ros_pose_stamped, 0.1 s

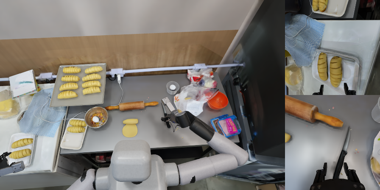R 390 -210 81, 46 21 -86, 42 -91 0, 44. L 147 726 150, 61 12 -78, -77 -16 -62, 55. Camera -97 -18 1144, 54 -3 -84, -6 -100 0
right_pose: {position: {x: 0.3904, y: -0.2102, z: 0.0805}, orientation: {x: -0.943, y: -0.205, z: -0.255, w: 0.055}}
right_gripper: {position: 0.0443}
left_pose: {position: {x: 0.1473, y: 0.7258, z: 0.1504}, orientation: {x: -0.730, y: 0.598, z: -0.211, w: 0.254}}
left_gripper: {position: 0.0551}

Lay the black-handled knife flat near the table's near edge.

right_pose: {position: {x: 0.3913, y: -0.2325, z: 0.0754}, orientation: {x: -0.950, y: -0.183, z: -0.247, w: 0.046}}
right_gripper: {position: 0.0445}
left_pose: {position: {x: 0.1471, y: 0.7259, z: 0.1505}, orientation: {x: -0.730, y: 0.598, z: -0.211, w: 0.255}}
left_gripper: {position: 0.0550}
